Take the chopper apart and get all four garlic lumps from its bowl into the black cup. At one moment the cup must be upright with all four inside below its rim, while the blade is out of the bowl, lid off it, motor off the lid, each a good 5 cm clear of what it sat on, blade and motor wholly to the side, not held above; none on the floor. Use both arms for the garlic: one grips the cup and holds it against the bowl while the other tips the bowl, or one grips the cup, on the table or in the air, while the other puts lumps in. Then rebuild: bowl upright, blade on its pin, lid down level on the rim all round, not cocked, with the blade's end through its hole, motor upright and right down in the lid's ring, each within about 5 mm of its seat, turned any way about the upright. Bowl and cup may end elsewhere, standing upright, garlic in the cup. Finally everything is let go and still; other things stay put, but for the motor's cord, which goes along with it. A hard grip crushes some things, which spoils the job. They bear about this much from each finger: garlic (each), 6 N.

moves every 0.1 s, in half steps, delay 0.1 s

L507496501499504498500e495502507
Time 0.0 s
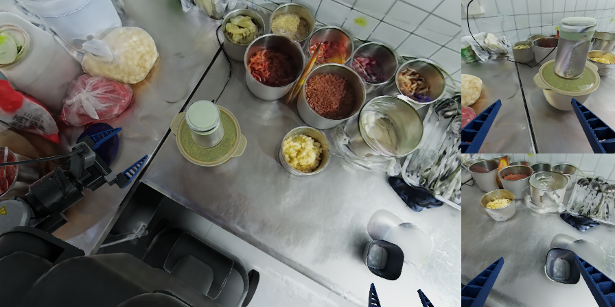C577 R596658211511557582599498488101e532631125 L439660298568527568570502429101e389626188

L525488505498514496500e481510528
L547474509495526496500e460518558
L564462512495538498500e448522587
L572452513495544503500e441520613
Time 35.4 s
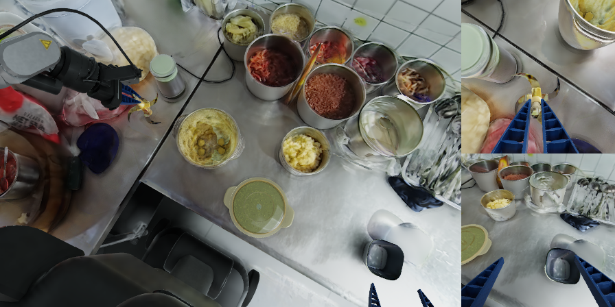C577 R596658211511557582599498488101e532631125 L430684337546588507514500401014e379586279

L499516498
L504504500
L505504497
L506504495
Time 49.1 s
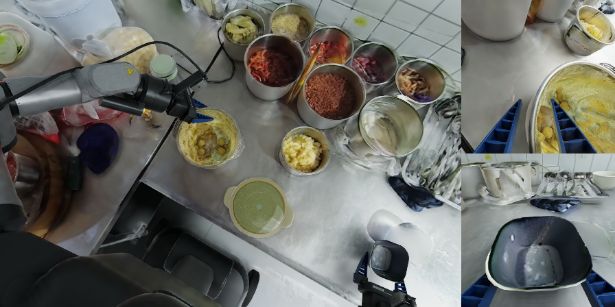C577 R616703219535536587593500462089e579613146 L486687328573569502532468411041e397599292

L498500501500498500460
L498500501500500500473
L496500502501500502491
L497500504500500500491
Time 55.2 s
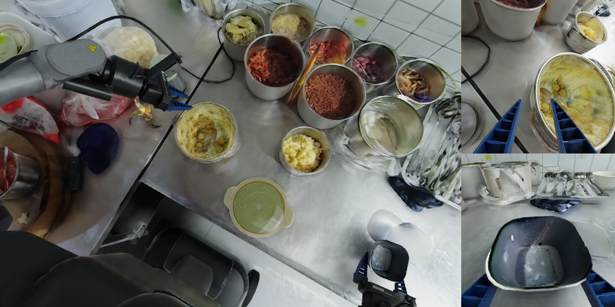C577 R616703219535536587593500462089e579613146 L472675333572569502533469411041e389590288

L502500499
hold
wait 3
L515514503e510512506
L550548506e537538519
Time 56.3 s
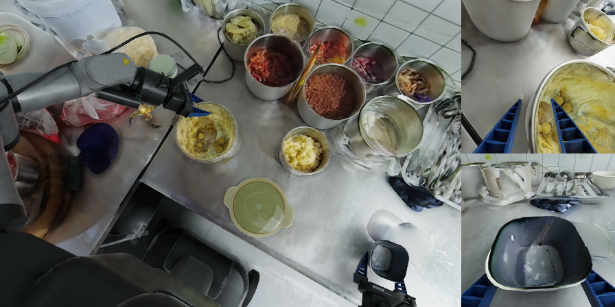C577 R616703219535536587593500462089e579613146 L485687333572569501532468411041e399599293

L500500504
hold
hold
hold
L501500502500500500460
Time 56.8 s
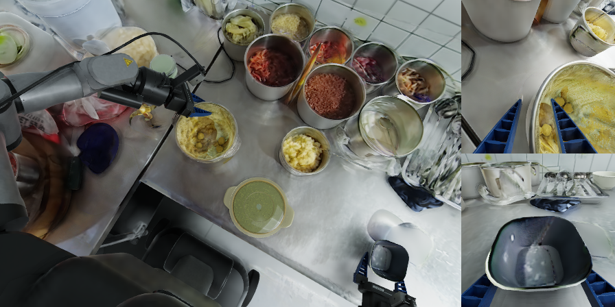C577 R616703219535536587593500462089e579613146 L485687333572569502532468411041e399599293

L500500500500500500460
L500498500500500500473
L500498500500500500490
L500498500500500500490
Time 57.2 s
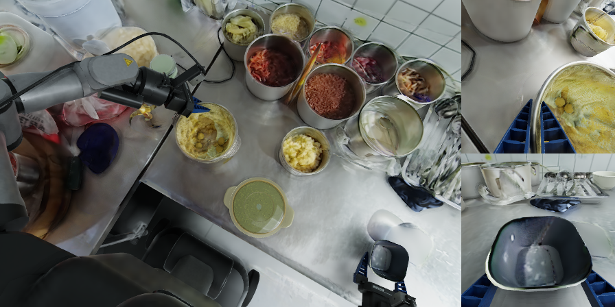C577 R616703219535536587593500462089e579613146 L485687333572569502532468411010e399599293

L500498500500500500490
L498492501
L498486501
L497478504
L496476506
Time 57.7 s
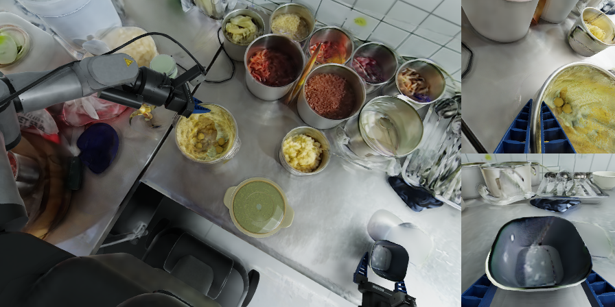C577 R616703219535536587593500462089e579613146 L485685332572569501532468411010e399598293

L497482508
L499490507
L498494505
L498494505
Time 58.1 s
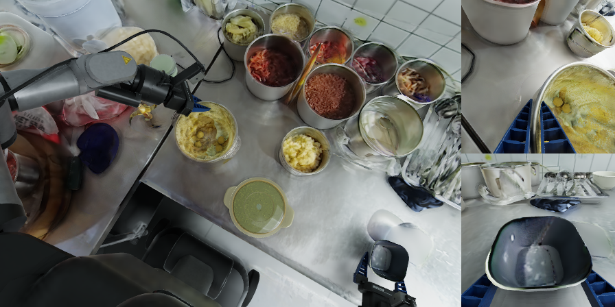C577 R616703219535536587593500462089e579613146 L485684333572569501532468411010e399597293

L498494505
L499496503
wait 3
L504456507e493474499
L507368510e478422493
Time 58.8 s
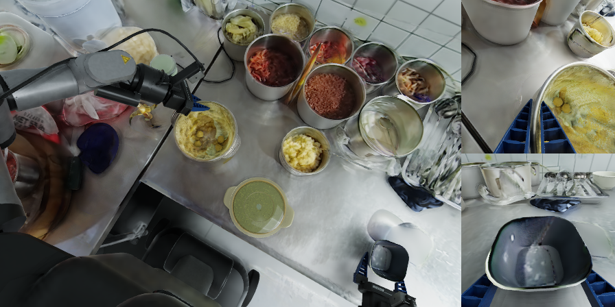C577 R616703219535536587593500462089e579613146 L485681333572569501533467411010e397592292

L504306507e466384481
L497336499e468406476
L495428496e484458486
L495490496
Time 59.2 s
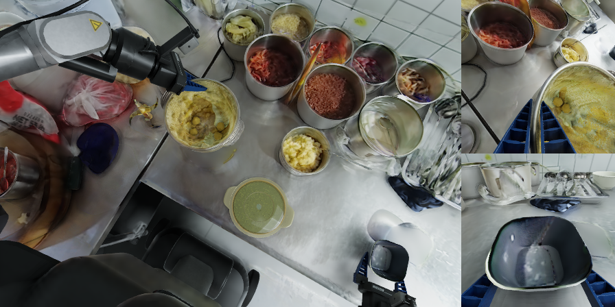C577 R616703219535536587593500462089e579613146 L485651333573569502533468411010e393579290

L497506499
hold
hold
hold
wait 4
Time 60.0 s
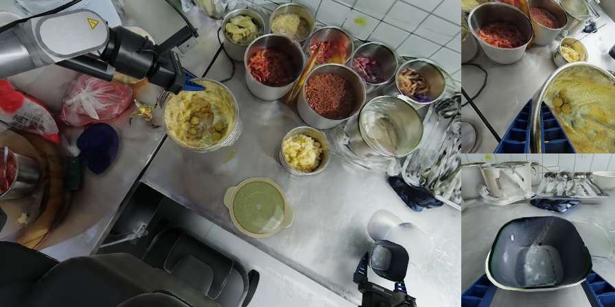C577 R616703219535536587593500462089e579613146 L485652333572569502533468411010e392578289

L504502498502502499490e500500500
L509508495511506499490e498504501
L517516494520512499490e497506499
L522522486529518499490e498510501
L531524482538524496490e498514501
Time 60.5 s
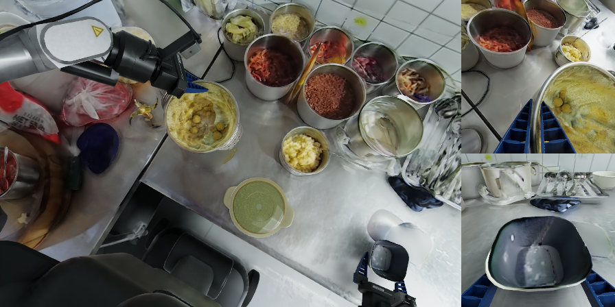C577 R616703219535536587593500462089e579613146 L487654333573568506526481405010e392579289

L540522473545530495490e498516501
L549514468550532492490e498518501
L560500458556536487490e498520501
L565486447561538483490e496522500
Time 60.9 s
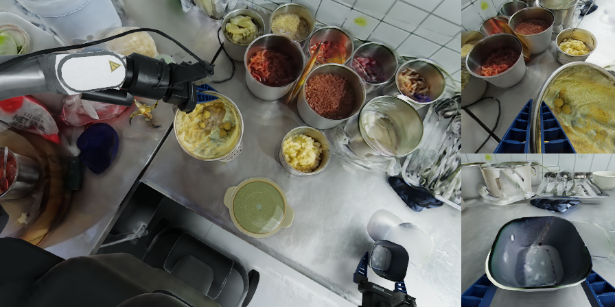C577 R616703219535536587593500462089e579613146 L497656328579560513502519402010e391582289

L568470436563536479490e495522498
L568450427563534474490e495522498
L567428416563534470490e495524498
L561412413561528465490e494524496
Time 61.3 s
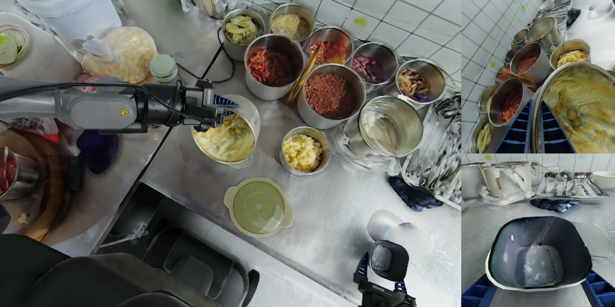C577 R616703219535536587593500462089e579613146 L511646314591538515486563424010e390586289

L550400409557522462490e494524496
L536392408554518461490e494522496
L524386414549514459490e495520496
L510388423543510460490e495518496
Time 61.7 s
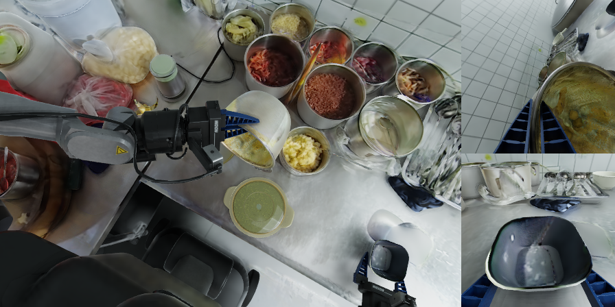C577 R616703219535536587593500462089e579613146 L519624297599506511500590456010e389590288

L500398433534506465490e495516496
L494412445527502469490e496512497
L493432459519500475490e499510498
L494460474511500486490e499508498
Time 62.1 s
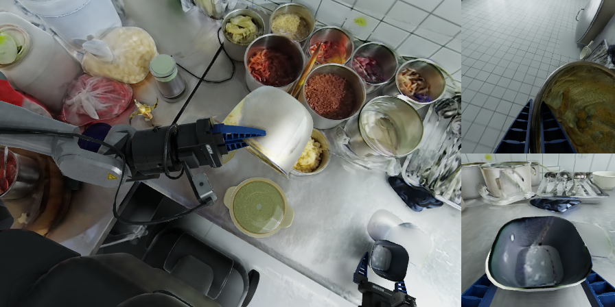C577 R616703219535536587593500462089e579613146 L518607286598483508519595475010e388592287

L497484486504500494490e499504498
L499490494
L500494496
L500492496
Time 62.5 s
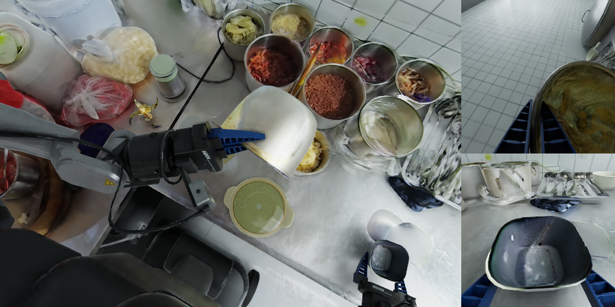C577 R616703219535536587593500462089e579613146 L517606285598481508520595475010e388593287

L500492496
L500492496
L500494496
L501496497
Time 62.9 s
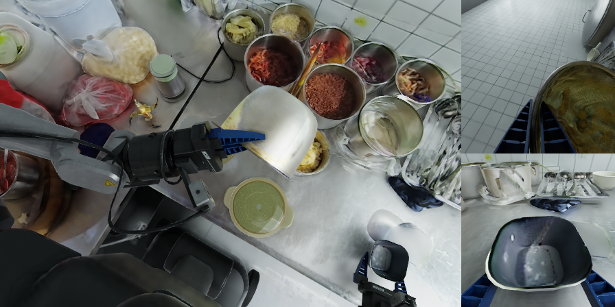C577 R616703219535536587593500462089e579613146 L517605285598480508521595476010e388593287

hold
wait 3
R489496514503494501490e504502507
R459482552512476501490e510506524
R424464588518452500490e519508546
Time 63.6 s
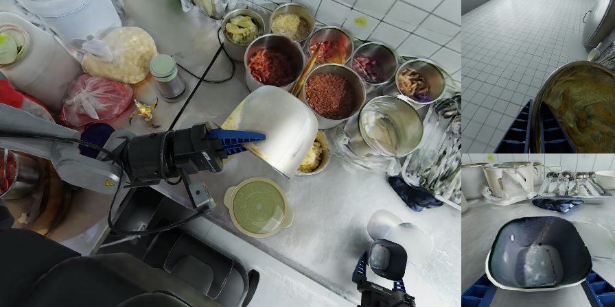C577 R612701223528533590595501469089e580613149 L517605284598480508521595476010e388593287

R394456601521438501490e524506560
R387456587517434503490e526502565
R399464562512442505490e521498559
R439476534505462502490e513496538
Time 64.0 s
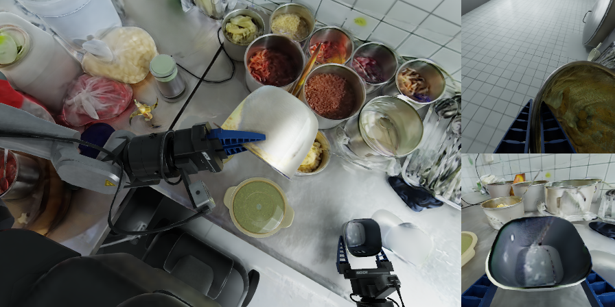C577 R590693239486522596599506513089e584614158 L517605284598480508521595476010e388593287

R474490515503484501490e506498517
R496496505
hold
hold
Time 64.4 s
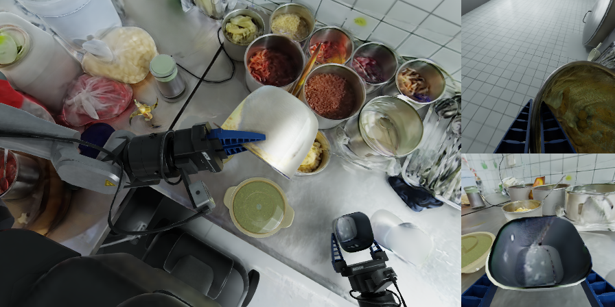C577 R587692240479521595598506520089e585614162 L517605284598480508521595476010e388593287

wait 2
R479496520504492503490e499506512
R430484565513476507490e498524539
R367462617523456515490e494540577
R313440649530436519490e487548615
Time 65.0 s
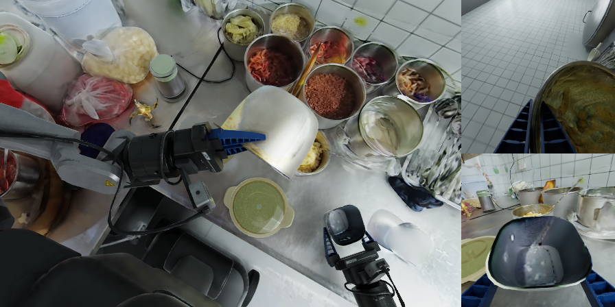C577 R573689252462512592593510537089e584618171 L517605284598480508521595476010e388593287

R283422646530424514490e477540640
R276416621529418508490e469522650
R296422584523422502490e461506643
R340442552515438495490e464494615
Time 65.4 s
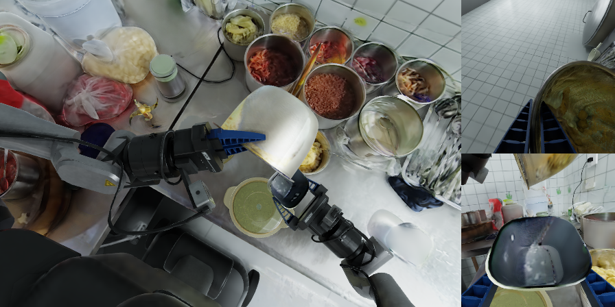C577 R528674275418494557557505582089e579623194 L517605284598480508521595476010e388593287

R404464527510460493490e475490571
R463484510505484497490e489494530
R495496503
hold
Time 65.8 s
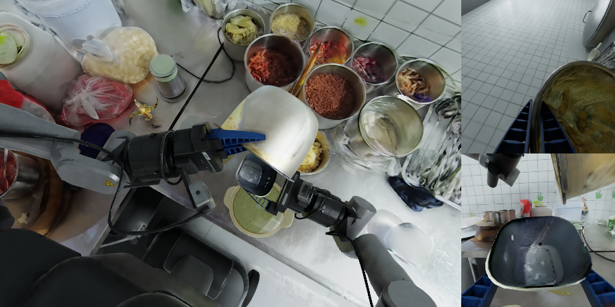C577 R516670278410494542542500591089e575623207 L517605284598480508521595476010e388593287

hold
hold
R501498502 L493502490507500496490
R500494504 L486502480513500491490
R499496503 L488510486508500494490
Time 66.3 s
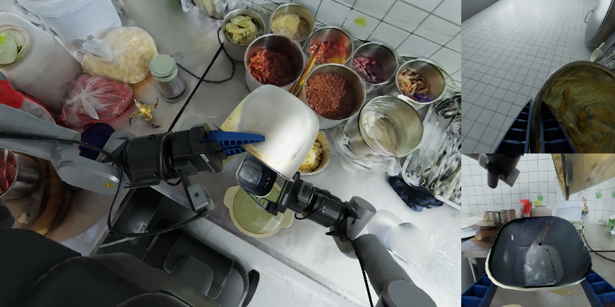C577 R516669279409494542542500591089e575622207 L516604282597475506525595482010e388595287

R499494503 L487514488508500494490
R500492504 L485512483512500492490
R501494506 L489512488507500496490
R501494506 L487514488506498495490
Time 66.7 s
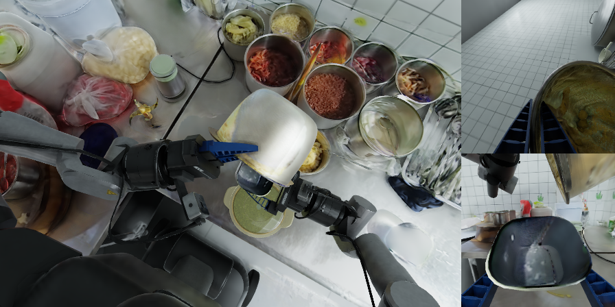C577 R516668279409494542542500591089e576621207 L514605279595470504530595488010e388598286

R499490507 L483514484512498492490
R498492505 L489514488506500495490
R499492507 L489514488508500494490
R497490508 L486514480512500492490
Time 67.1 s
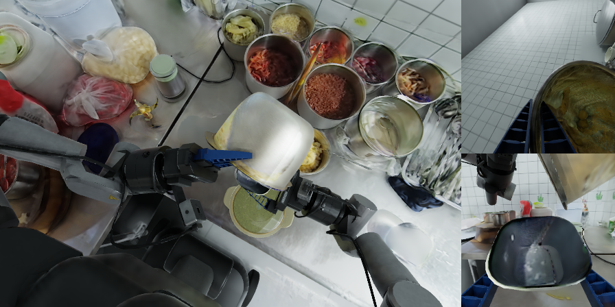C577 R515667280409494542542500591089e576621207 L511606276593464501536593496010e388601285

R499490507 L489514488507500496490
R499490507 L487514488506500495490
R497490508 L485516483512500492490
R497490508 L491516487507500496490
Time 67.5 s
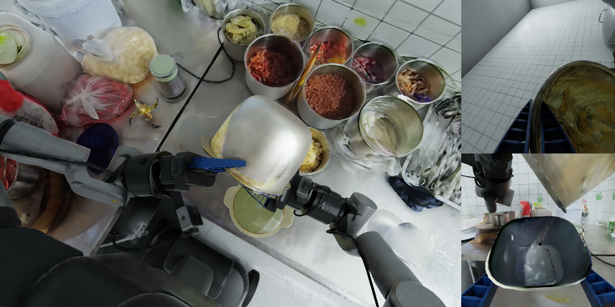C577 R514665281409494542542500591089e577620207 L509607272591459498542591503010e388605285

R497490508 L490516489506498495490
R497490508 L485516483511498490490
R499492507 L489518488506500495490
R498494505 L489518488507500496490
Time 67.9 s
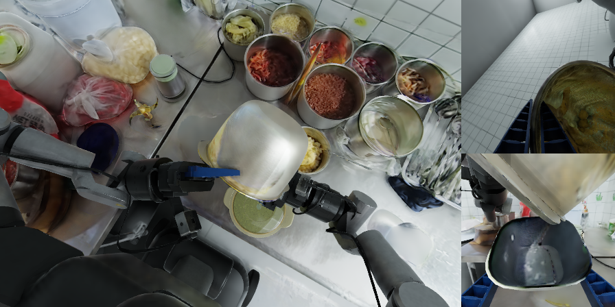C577 R514664282409494542542500591089e577619207 L507610270589454496546588509010e389609284

R498494505 L486518482512500492490
R500494504 L491516487506500495490
R501496506 L492518488506500495490
R501498506 L487518484512500492490
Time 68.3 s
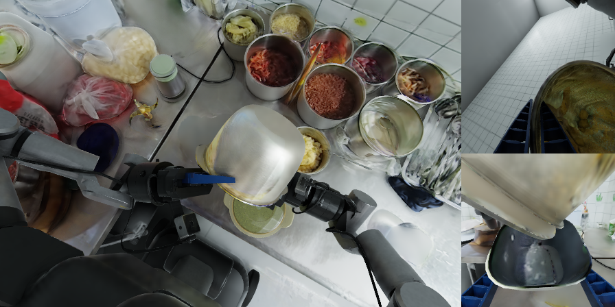C577 R513663282409494542542500591089e577618208 L504612267586449492551584515010e390612283

R500498504 L489518488507500496490
R500498504 L490518489507500496490
R500498504 L487520484512500492490
R500496504 L492518488508500494490
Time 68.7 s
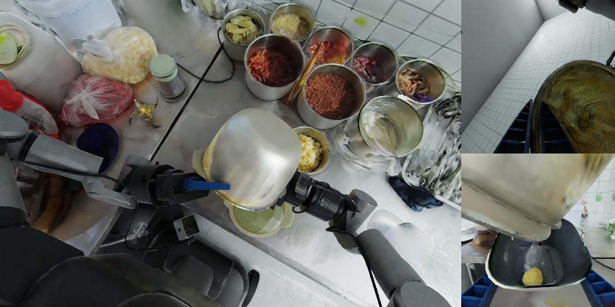C577 R513663283409494542542500591089e577618208 L502614264583445487556580522010e392615283

R499498503 L492520488506498495490
L488522486510498493490
R499500503 L492520488507500496490
R501502502 L493522490507500496490
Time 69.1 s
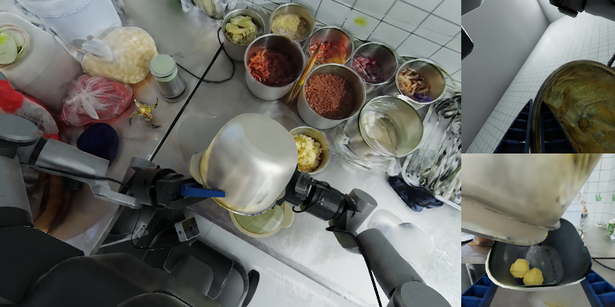C577 R513663283410494542542500591089e577618208 L500617261580442484560575528010e393619282

L489526488510500493490
L493520490506500495490
L494520492507500496490
R500502500 L492522488509500495490
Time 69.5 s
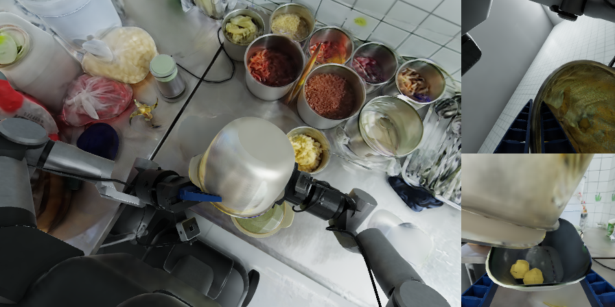C577 R513663283410494542542500591089e577618208 L498620259577439479564570533010e396622281

L493522490509500495490
L493522490506500495490
R500502500 L494520492506500495490
L495520491505500497490
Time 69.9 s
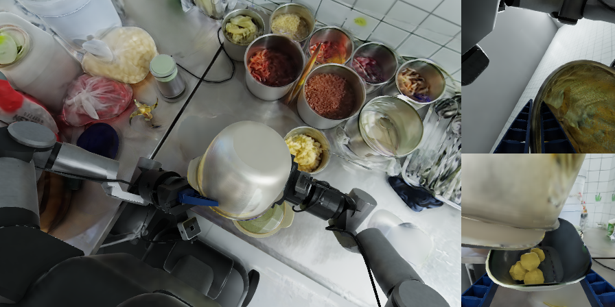C577 R513663283410494542542500591089e577618208 L497623257573437475568564537010e398625281

L496518493505498497490
R499502498 L495516494505500497490
L495516496504500498490
L498514496504500498490
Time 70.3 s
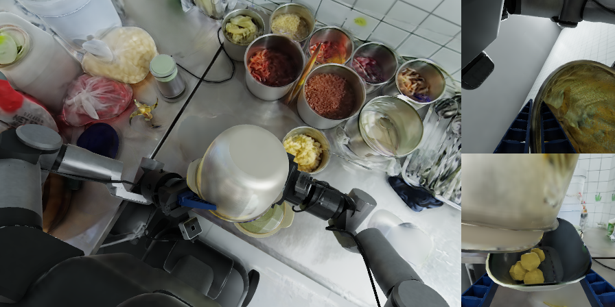C577 R513664283410494542542500591089e577619208 L496625256571436472569560540010e399627280

L498514496504500498490
R500502500 L498514496
L498512496502500499490
L498510496
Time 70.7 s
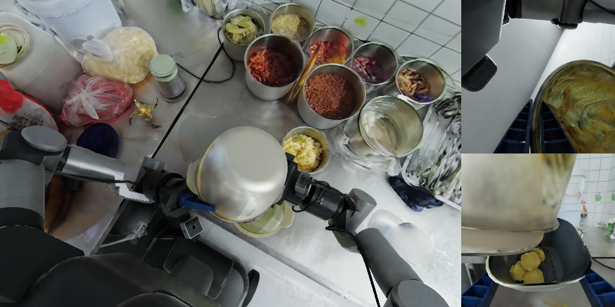C577 R513664283410494542542500591089e577619208 L496627255570435470571557542010e401628280

L498512496502500499490
L498512496502500499490
L498512496502498499490
L498512496502498499490
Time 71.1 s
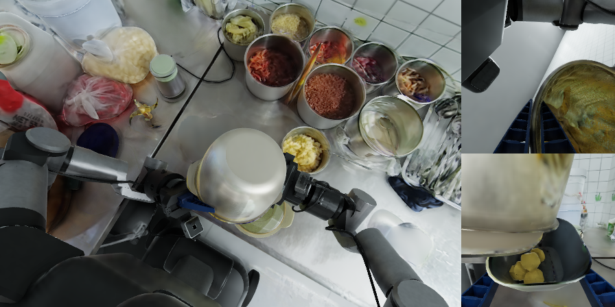C577 R513664283410494542542500591089e576619208 L495628255569434469572554543010e402630279

R500502500 L498512496502500499490
L499512498502500499490
L499512498504500498490
L499512498
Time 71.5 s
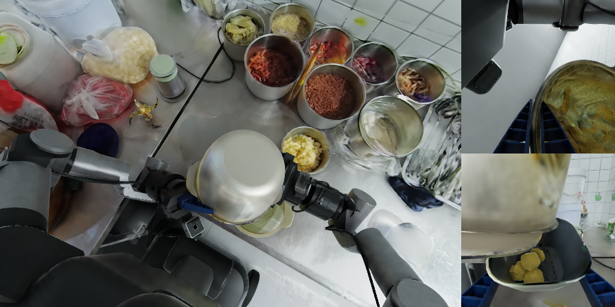C577 R513664283410494542542500591089e576619208 L495630254567433467573551545010e403631279

L499510498
L500506500
L500506500
L500506500
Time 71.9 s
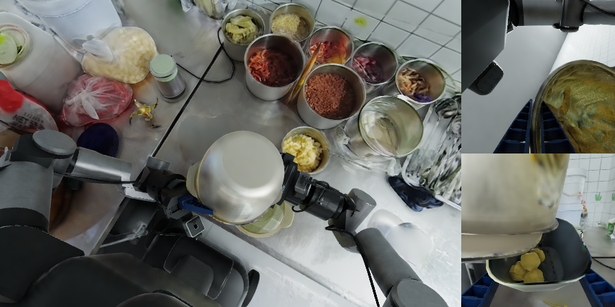C577 R513664283410494542542500591089e576619208 L494630254567433467573551545010e404631279

L500506500
L500504500
L500504500
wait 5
R524510481501502497490e509496487
R584530426501506493490e531486455
R652544362499514489490e551472416
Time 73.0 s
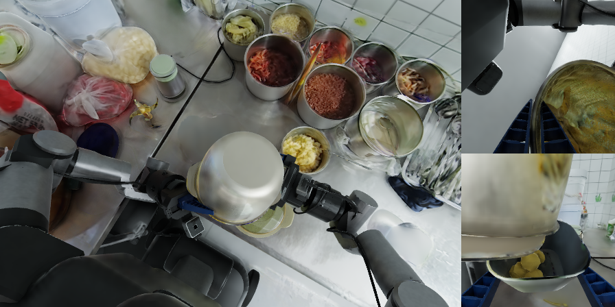C577 R519665277410494543543497590089e579617203 L495631254567434467573552545010e403631279

R684542323496522488490e556460393
R664522329496524488490e543458400
R608508378497518490490e525466431
R544502446496508497490e510484470
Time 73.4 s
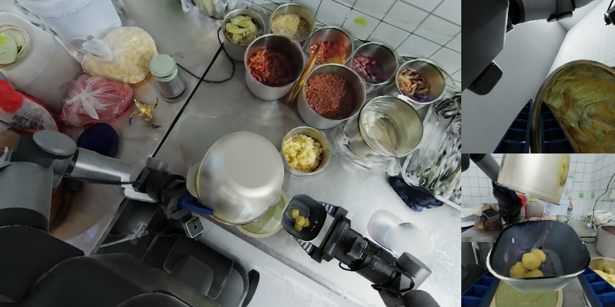C577 R551670245417501556556494583089e587611188 L495631254567434467573552545010e403631279

R510502488
hold
hold
hold
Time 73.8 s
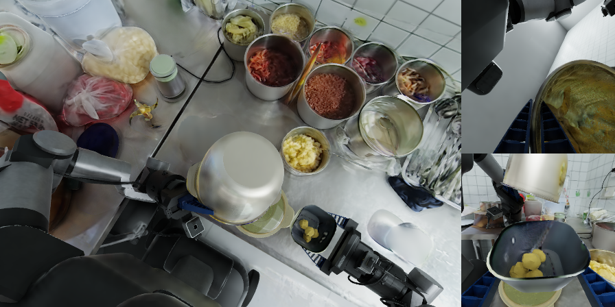C577 R552670245417501556556494583089e588611185 L495631254567434467573552545010e403631279

R518524504495510496490e499506494
R564582515483536488490e490530480
R620646506468560481490e479554463
R654678471457572477490e470566450
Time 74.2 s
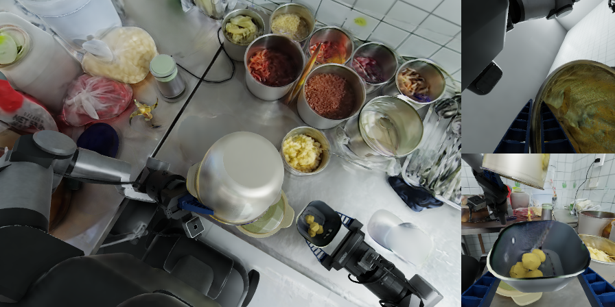C577 R565685248433514573574498567089e586615182 L495631254567434467573552545010e403631279

R652664441460568478490e469558448
R602608439473546487490e476540463
R539546467488518495490e489518483
R507512492
